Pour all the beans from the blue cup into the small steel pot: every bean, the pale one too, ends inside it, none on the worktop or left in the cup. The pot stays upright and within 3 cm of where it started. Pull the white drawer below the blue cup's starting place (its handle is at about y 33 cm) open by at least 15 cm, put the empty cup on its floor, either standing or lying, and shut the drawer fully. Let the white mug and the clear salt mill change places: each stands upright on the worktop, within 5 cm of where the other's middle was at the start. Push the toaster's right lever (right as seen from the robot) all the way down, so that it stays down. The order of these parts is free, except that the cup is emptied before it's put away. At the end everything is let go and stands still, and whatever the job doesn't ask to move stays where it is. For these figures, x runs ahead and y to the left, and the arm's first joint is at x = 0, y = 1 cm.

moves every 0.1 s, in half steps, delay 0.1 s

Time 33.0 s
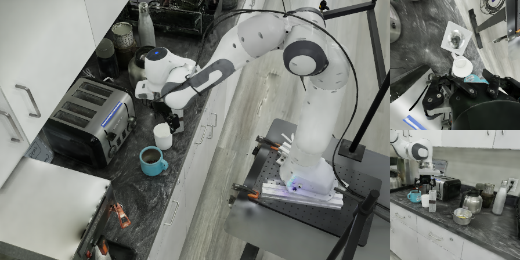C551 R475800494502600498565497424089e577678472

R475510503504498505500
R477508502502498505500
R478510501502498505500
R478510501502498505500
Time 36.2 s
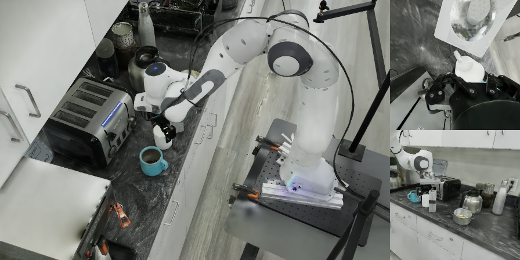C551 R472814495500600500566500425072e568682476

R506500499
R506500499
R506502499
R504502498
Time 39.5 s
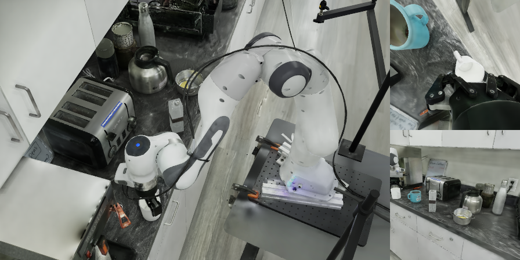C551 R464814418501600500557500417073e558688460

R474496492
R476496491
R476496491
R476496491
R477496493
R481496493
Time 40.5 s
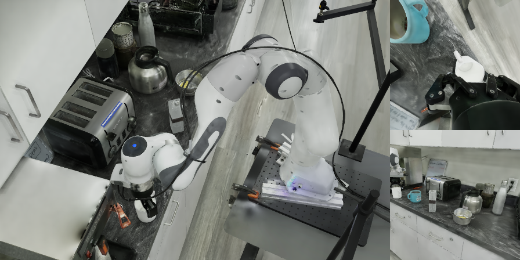C551 R461814417499600499556500417073e556689459

R505498502
R505498502
R506498504
R506498504
R506498504
R505498502
R503498503
R503498501
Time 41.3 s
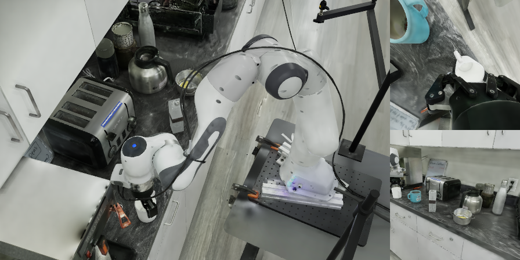C551 R461814417500600500556500417072e556689459

R503496501
hold
hold
hold
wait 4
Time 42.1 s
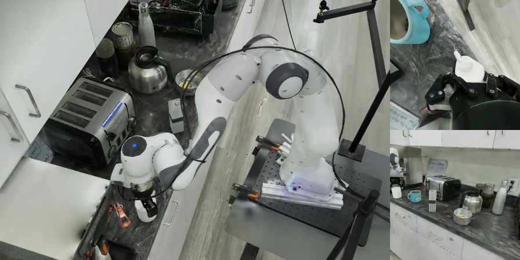C551 R461814417500600500556500417072e556689459

hold
hold
R503502501500500500516
R503502501500500500516
R502502499500500500516
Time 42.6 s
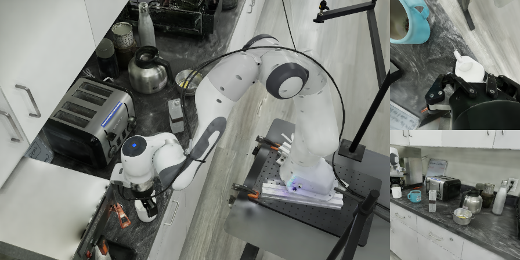C551 R461813417500600500556500417076e556689459

R503502501500500500510
R503504501
R503506501
R503506501
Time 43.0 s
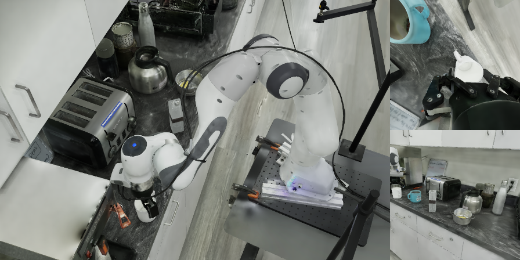C551 R461813417500600500556500417088e556689459

hold
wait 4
R497492499
R497484499
R497456499
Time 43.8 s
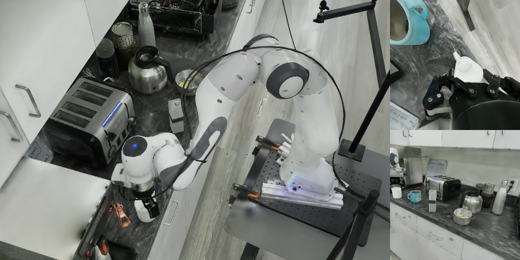C551 R462813417500600500556500417088e557688459

R499428498
R517408494512494503500
R534396489524488505500
R556406483542478510500
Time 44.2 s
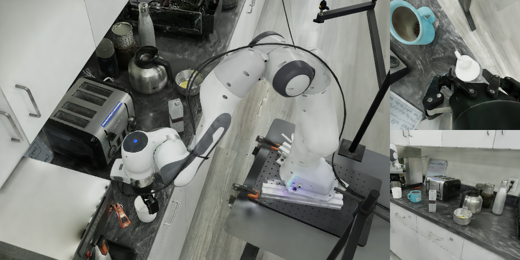C551 R462805418498600503557504418088e561686458

R572420479552474514500
R583460480560470517460
R589494484563470518460
R588546487565468519460
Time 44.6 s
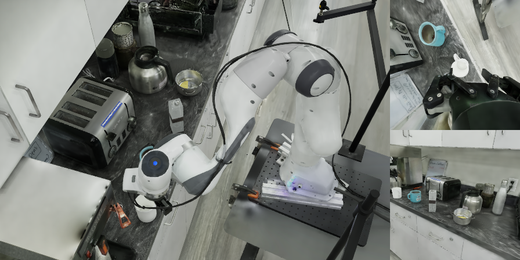C551 R471794414488595529566530431081e570682454

R586586487565468519460
R575626491559470515462
R564654491552472514471
R538674502542478510480
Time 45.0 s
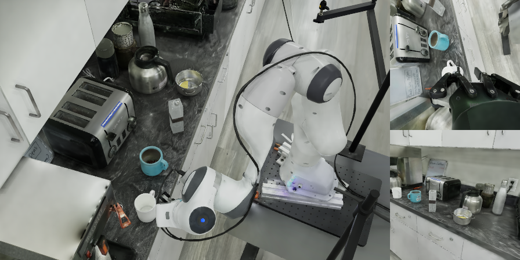C551 R485805413471577556571557458044e570683447

R519684513534484507489
R496682526523492503500
R484678533518496501500
R474656529511498500500
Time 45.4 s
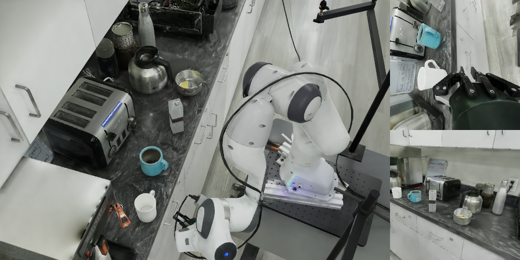C551 R490830416461565565571566476028e557694438

R470636522
R473602508
R479574496
R483546488
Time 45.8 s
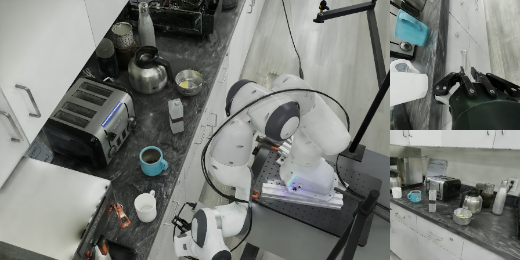C551 R487847423461562568571568479028e547705434

R490530483
R493522484
R495520485
R496520486
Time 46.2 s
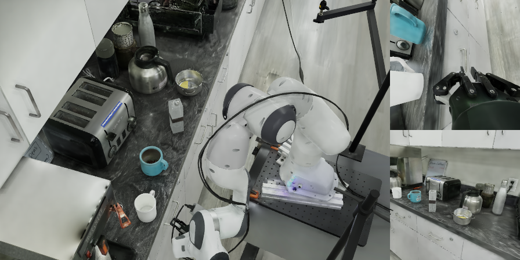C551 R486850423461562568571568479028e545708433

R497520488
R498520490
R498516495
R498510496
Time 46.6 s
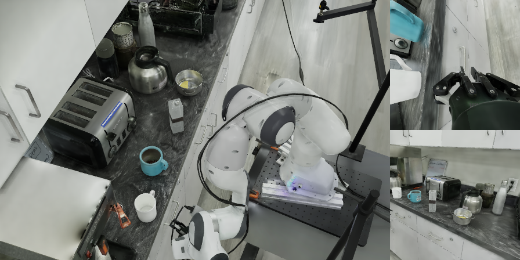C551 R486851421461563567571567479028e545709432

R499504498
hold
R500496500
R500496500
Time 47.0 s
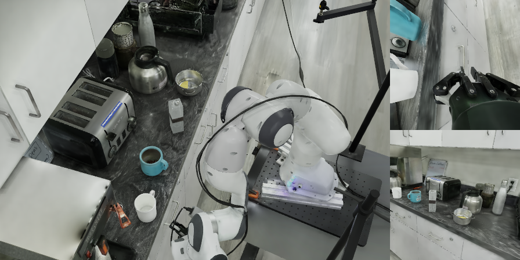C551 R485853421461563567571567478028e544710432

R500496500
R500496500
R501496502
R501496502
R501496502
R501496502
R501496502
R501496502
R501496502
R501496502
R501496502
R501496502
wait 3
R503500503
R499504507
R495510513
R488520523
R483532530
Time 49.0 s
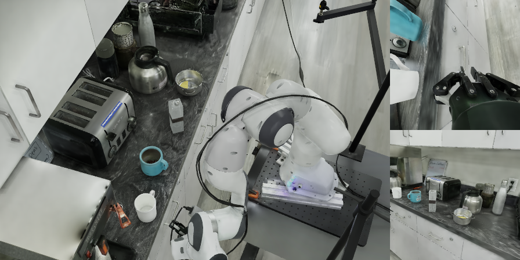C551 R485852422461563567571567479028e544710432

R482538532
R481544531
R487542524
R488538517
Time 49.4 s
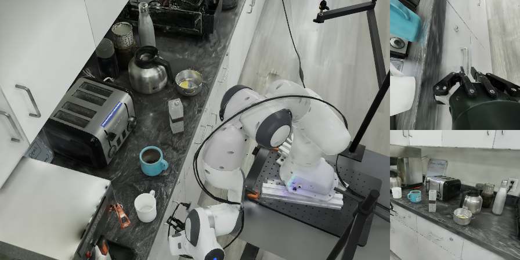C551 R482855427460562567572567480028e543710433

R492532506
R493526499
R493522494
R493522494
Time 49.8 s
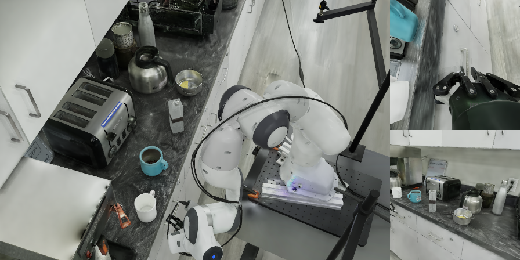C551 R482857429461563567572566481028e542712434

R493522494496504502472
R493520494496504502472
R494516496497504503475
R497510497499502503484
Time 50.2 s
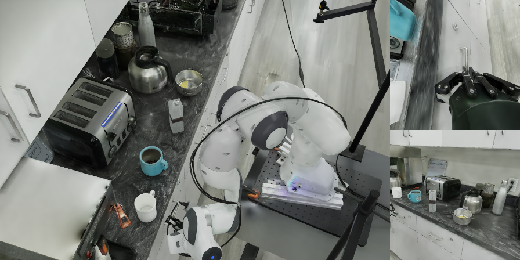C551 R481858429461563567572566480012e541713433

R500506496498502501492
R500506496498502501492
R498506496498502501492
R500506496
R498506496
R498506496
R500506496
R508506494
R517506490
R549506482
R580506473
R614506462
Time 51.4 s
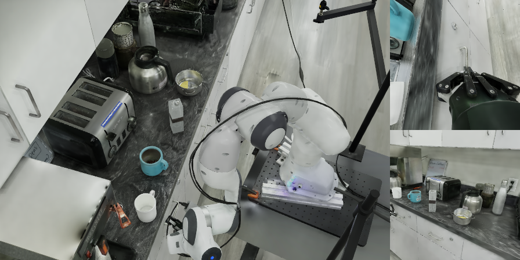C551 R482859429461563567571567479008e541713433

R643506453
R661506447
R669506446
R669506446
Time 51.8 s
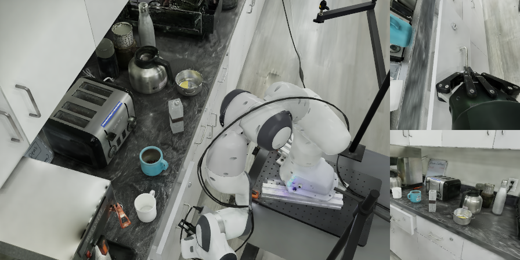C551 R495858425460562568570568479008e544711430

R665506448
R650506452
R634506457
R609506464
